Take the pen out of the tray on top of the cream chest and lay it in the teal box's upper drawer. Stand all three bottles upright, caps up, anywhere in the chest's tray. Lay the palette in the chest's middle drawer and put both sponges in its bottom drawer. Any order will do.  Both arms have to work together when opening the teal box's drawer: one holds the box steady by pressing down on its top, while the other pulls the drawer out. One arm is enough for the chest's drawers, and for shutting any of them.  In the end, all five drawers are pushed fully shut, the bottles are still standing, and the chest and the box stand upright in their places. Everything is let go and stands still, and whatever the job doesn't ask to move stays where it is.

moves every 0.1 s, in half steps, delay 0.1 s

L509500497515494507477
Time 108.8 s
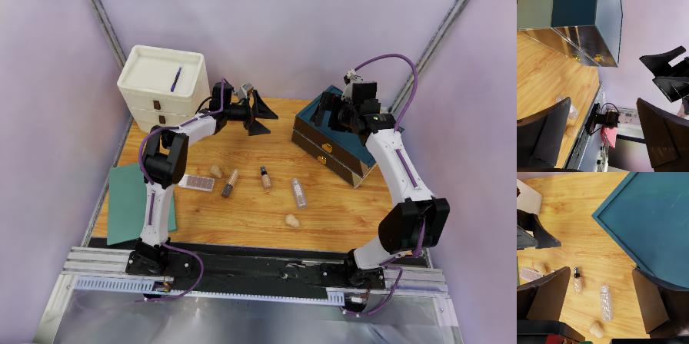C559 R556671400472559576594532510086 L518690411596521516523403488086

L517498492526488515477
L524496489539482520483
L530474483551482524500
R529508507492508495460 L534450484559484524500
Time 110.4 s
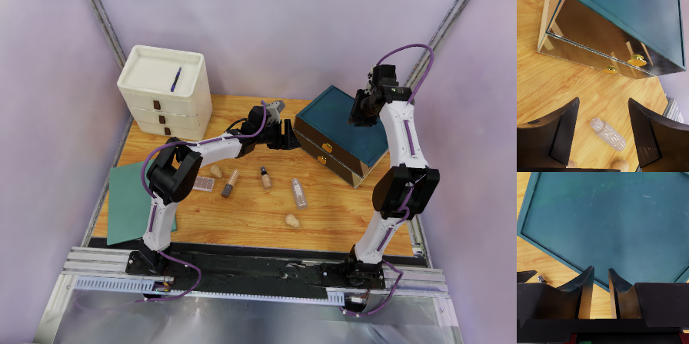C559 R585680408498582558597516480021 L537702399580542544560441447063

R595528497466514483500 L540462493550496515500
R591524495468514484500 L538462496548496514500
R566534486470510488500 L548468493552496519500
R538544474472506492500 L556474491555494521500
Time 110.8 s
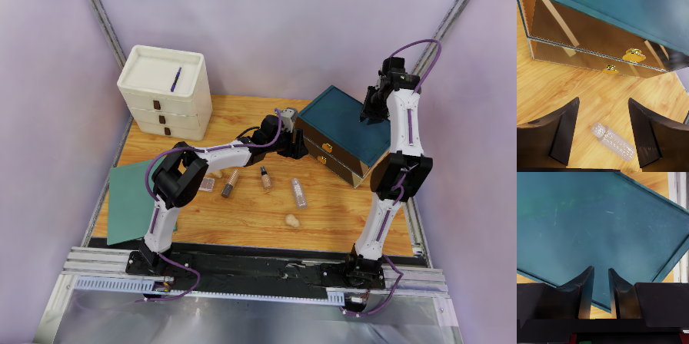C559 R598684412507588547595508471021 L544703395576543550565457438063

R516540472479500496500 L563482491558494525500
R509530482489500495500 L566486493556494524500
R509524487493500496500 L552482505547492519500
R510514492 L539476528539490513500
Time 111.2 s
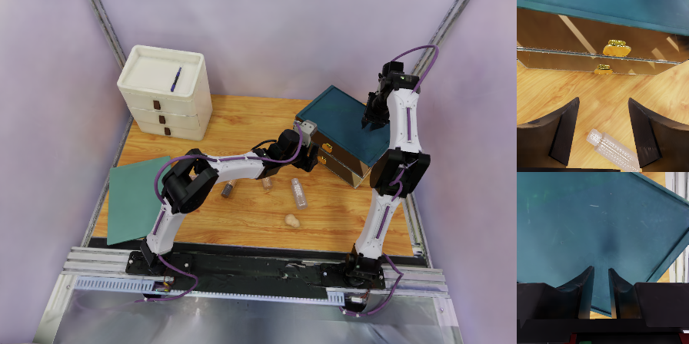C559 R600691409508592538595504469021 L553707388571543556568480430063

R511492502503500495500 L534464543532490506500
R511484505506500494500 L535458549528490501500
R511484502506500494500 L531466541522492500500
R511484502506500494500 L525474531518494502500
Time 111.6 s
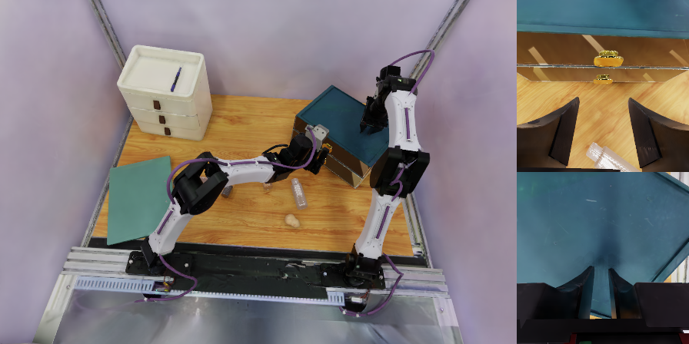C559 R600694409508593535595504469021 L558707391567540563570493429063

R511486502506500494500 L521478526515494503500
R510486499504500493500 L524478522513494501500
R510484499503500495500 L524478518513496501500
R508484498505500496500 L525478516512496500500
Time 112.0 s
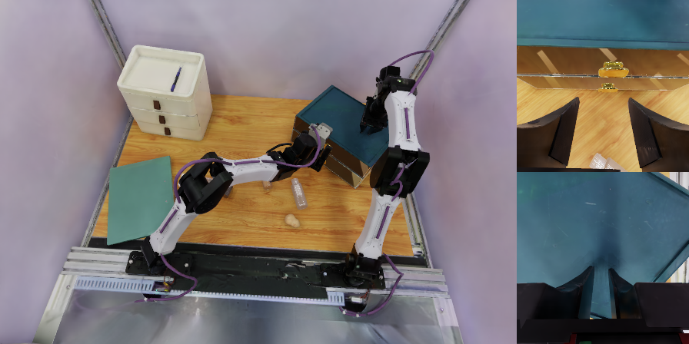C559 R600694409509593536595503469021 L560707394565538566572497431063

R506484499 L520480513510498499500
R504484498 L515478510510498499500
R503490499 L512476508508498498500
L512474508508498498500
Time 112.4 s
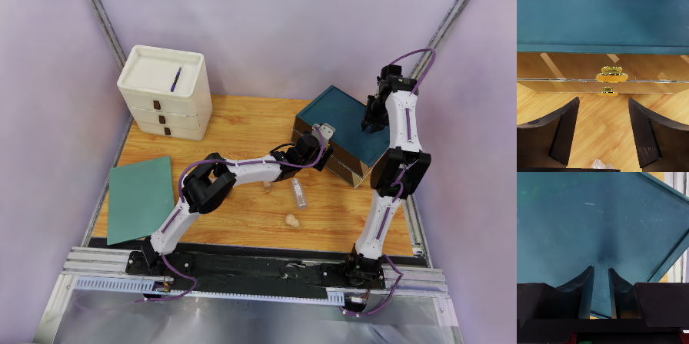C559 R601692409510592538595502470021 L562708395564538567573499431063

R503508499 L513474506507498497500
R501510498 L513474506507500497500
R500510500 L509476504507500497500
R498508499 L506486502
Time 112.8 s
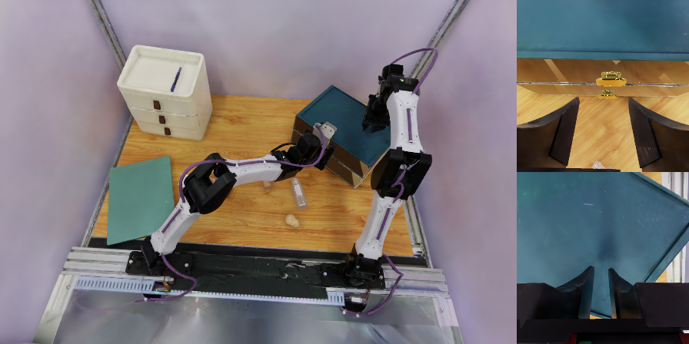C559 R601691409510592539595502469021 L563706396564537568573500431063

R499504502 L502494501
R499504502 L501494503
R499504502 L501494503
R499504502 L501494503
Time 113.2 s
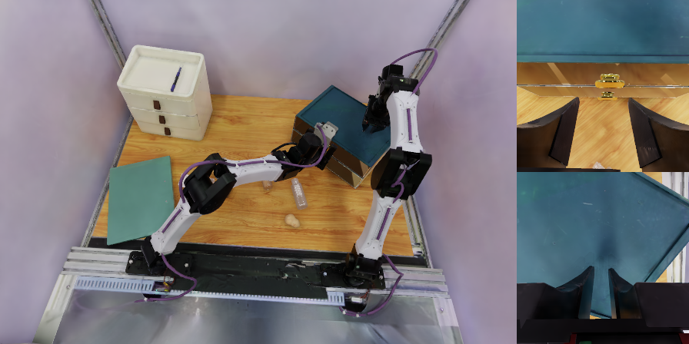C559 R601691409510592538595502469021 L563705396563536568573502431063

R499504502 L502494501
R499504502 L502496501
R499504502 L502496501
R499504502 L502496501
R499504502 L502496501
R499504502 L502496501
R497504501
R499504502
R499504502
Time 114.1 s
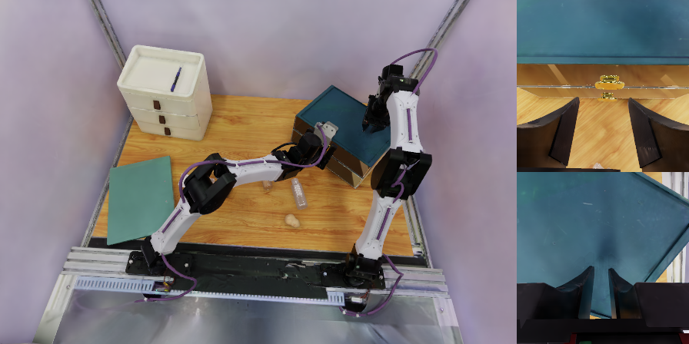C559 R601692409510592538595502469021 L563705396564535568573502431063

hold
hold
hold
hold
hold
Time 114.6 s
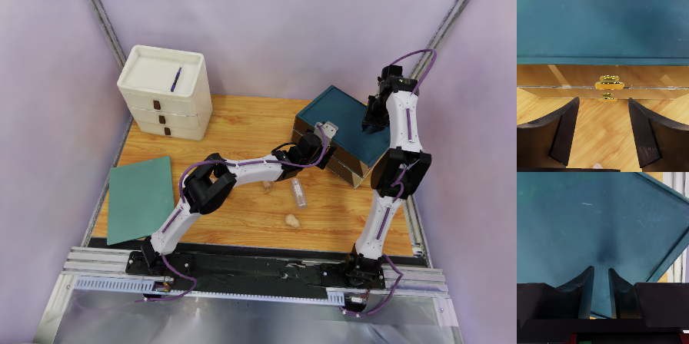C559 R601692409510592538595502469021 L563705396564535568573501431063

R497502501 L505502503
R498506499 L511504505
R498510499 L516506508
R498516499 L516514508
R498518499 L516522505
R498516499 L512526503496502507500
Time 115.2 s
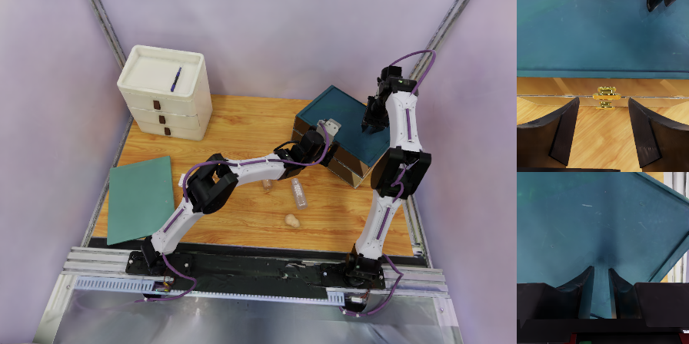C559 R601694409510592537595502469021 L566703398565532569573501431063

R498512499 L511528502496502507500
R497512498 L511528502495502508500
R498514496 L507528497495502508500
R498518496 L503526495495502508500
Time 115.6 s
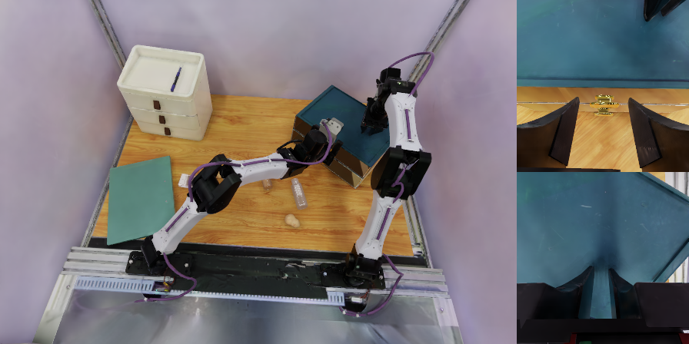C559 R601695410510592538595502469021 L569703399565532569573500431063

R498522496 L497526493495502508500
R498528496 L497524493496502507500
R498528496 L497524493496502507460
R498528496 L497524493496502507460
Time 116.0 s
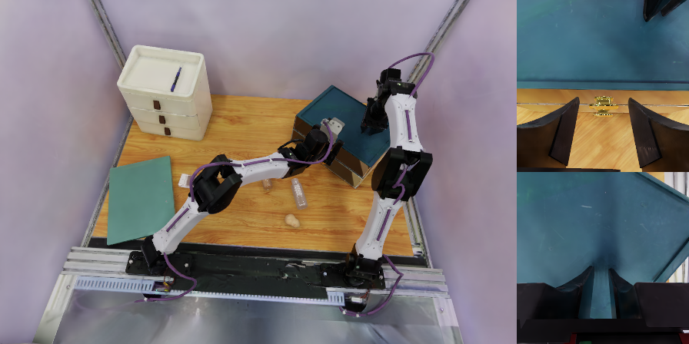C559 R601695410510591540595502469021 L569703400565532569573501431058

R498528496 L497524493496502507460
R498528496 L497522493496502507462
R498526496494500501500 L497522493496502507462
R498526496493500500500 L497520493496502507462
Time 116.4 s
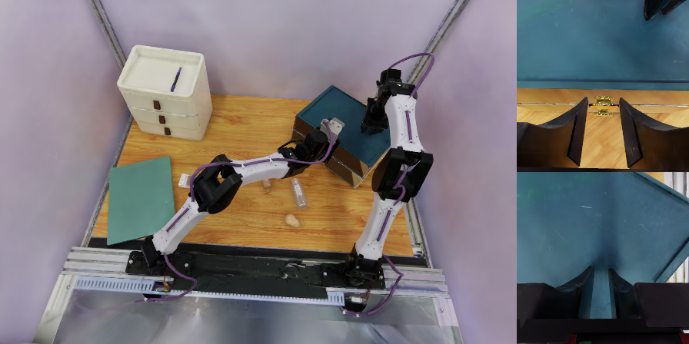C559 R601695410511591540595503469021 L569704400565532569573501431039

R498528496493500500500 L475520472497500505490
R498526496493500500500 L455520452497500505490
R498526496494500501500 L451522447497500505490
R498528496493500500500 L441520436493500507490
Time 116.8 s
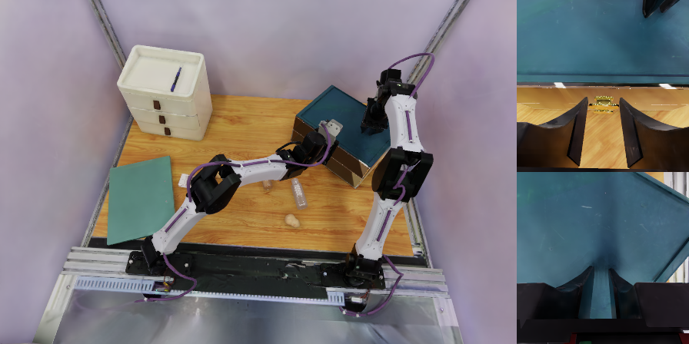C559 R601695410511591540595503469021 L567704397565531569573501431039

R498526496494500501500 L438520434493500507490
R498526496493500500500 L444520440494500506490
R498526496493500500500 L438520434496500507490
R498526496493500500500 L436520430496500507490
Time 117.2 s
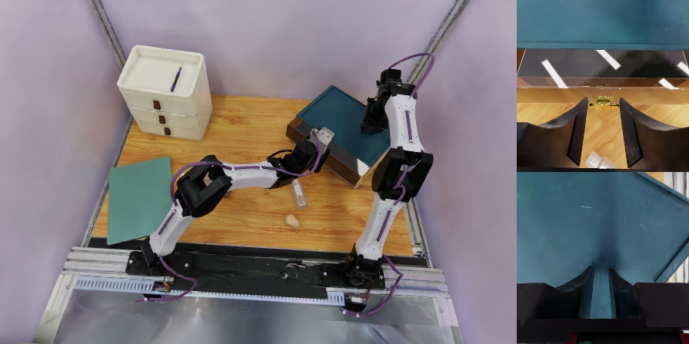C559 R601695410511591540595503469021 L560704389565532569573501431039

R498526496493500500500 L442520439496500507490
R498526496494500501500 L441518436494500506490
R498526496494500501500 L445518441494500506490
R498526496493500500500 L442518439494500506490
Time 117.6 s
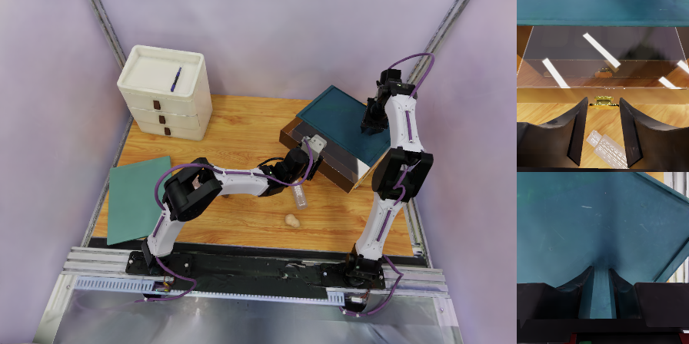C559 R601695410511591541595503469021 L553703382565531569573501431039

R498526496493500500500 L455518452494500506490
R498526496493500500500 L461518458496500507490
R498526496493500500500 L463518462496500507490
R498526496493500500500 L461518458494500506490
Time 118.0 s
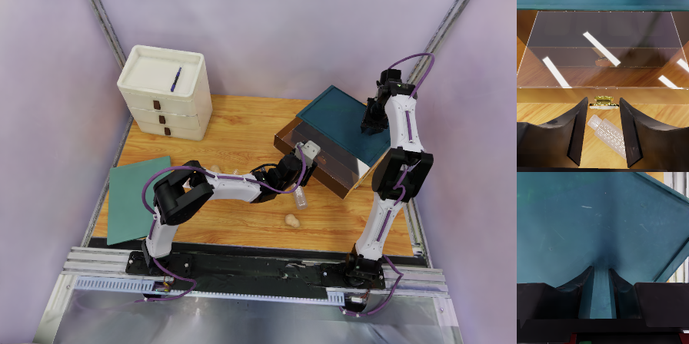C559 R601695410511591541595503469021 L548703377565532569573501431039

R498526496493500500500 L464518460494500506490
R498526496493500500500 L467518462494500506490
R498526496493500500500 L470518466494500506490
R498526496493500500500 L470518466494502506490
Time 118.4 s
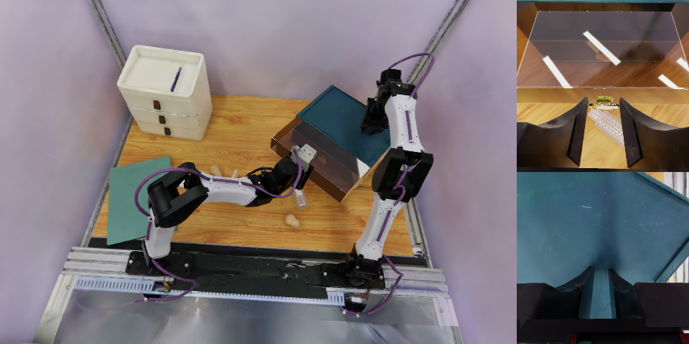C559 R601695410511591541595503469021 L545703374565532569573501431039

R498526496493500500500 L470518466494500506490
R498526496493500500500 L471518467494500506490
R498526496493500500500 L475518472494500506490
R498526496493500500500 L479518474495502504490
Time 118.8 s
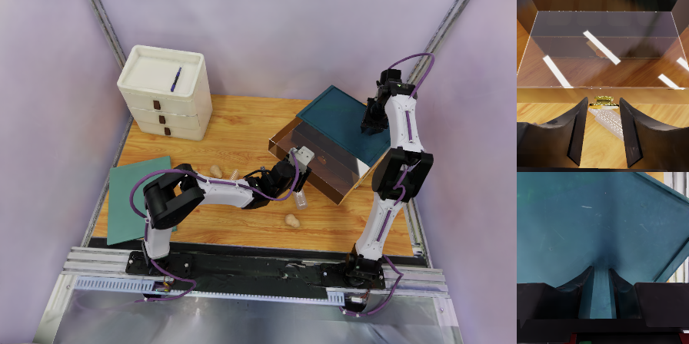C559 R601695410511591541595503469021 L543703372565532569573501431039

R498526496493500500500 L481518478495502504490
R499526494493500500500 L481518478495502504490
R498526496493500500500 L482518479495500504490
R498526496493500500500 L481518481495500504490
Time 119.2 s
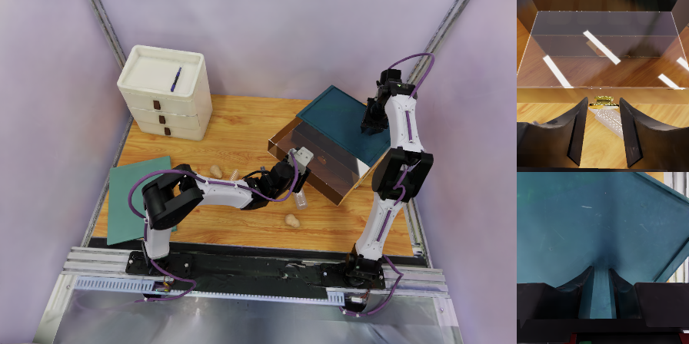C559 R601695410511591541595503469021 L543703371565532569573501431039

R498526496493500500500 L485516483495500504490
R499526494493500500500 L490516489495500504490
R499526494493500500500 L494516494497500505490
R498526496493500500500 L496516495497500505490
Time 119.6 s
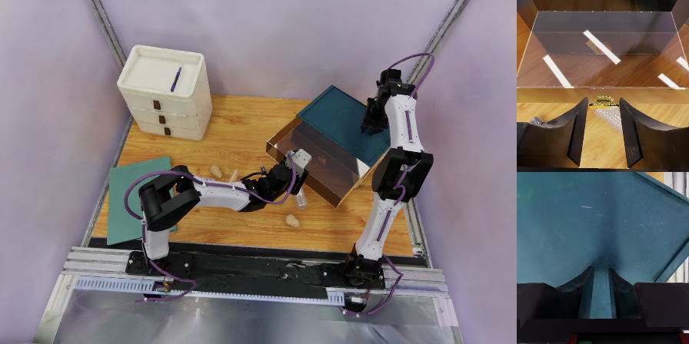C559 R601695410511591541595503469021 L541703369565532569573501431039

R498526496493500500500 L496516495497500505490
R498526496493500500500 L495516497497500505490
R498526496493500500500 L495514497497500505490
R498526496493500500500 L496514495
R498526496493500500500 L497512498
R498526496493500500500 L497512498
R498526496493500500500 L497512498
R498526496493500500500 L497512498
R498526496493500500500 L497512498
R499526494493500500500 L497512498
R498526496493500500500 L497512498
R498526496493500500500 L497512498
R498526496493500500500 L497512498
R498526496493500500500 L497510498
R499526494493500500500 L497510498498500503524
R498526496493500500500 L497512498498500503524
R498526496493500500500 L497510498498500503523
R498526496493500500500 L513470513507500490500
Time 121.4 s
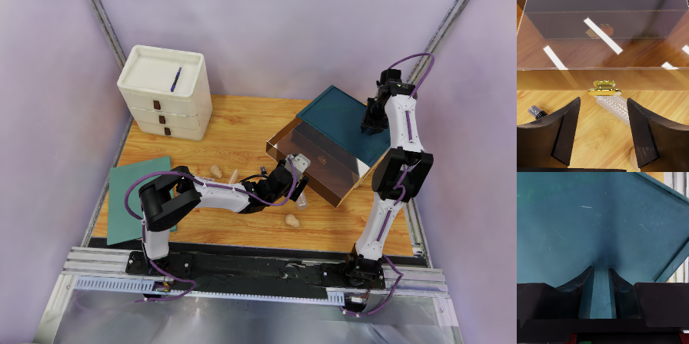C559 R601695410511591541595503469021 L538712366562543566572504431061

R498526496493500500500 L529428528513498475500
R498526496493500500500 L533420531516498472500
R498526496493500500500 L533420526516498472500
R498496492495492508500 L521424509515500474500
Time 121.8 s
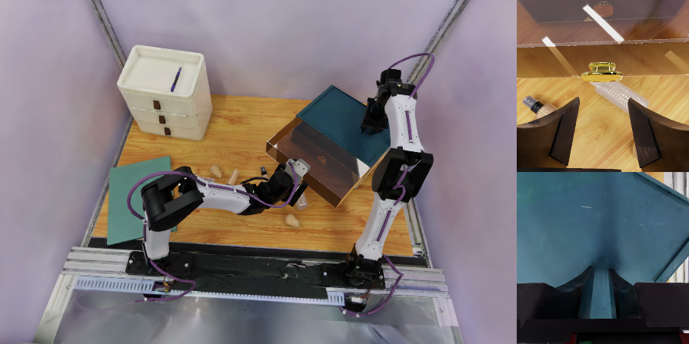C559 R601695410511591541595503469021 L538715365561546565571505430062

R498466489495484516500 L499436490512500477500
R494440487496478521500 L480450475511500483500
R492416450496472528500 L455420474508498488500
R481402407496468536500 L444386476507496490500
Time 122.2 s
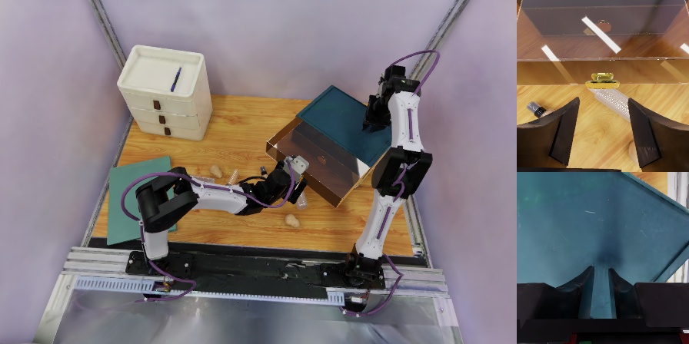C559 R602692411504591541596507474021 L537709364564540566571502430062

R473412380495468537540 L434386503504492493500
R466408378501470536540 L423410524504488498500
R463400384508472531540 L420454543498484506500
R464414412510478525527 L434494543497486512500
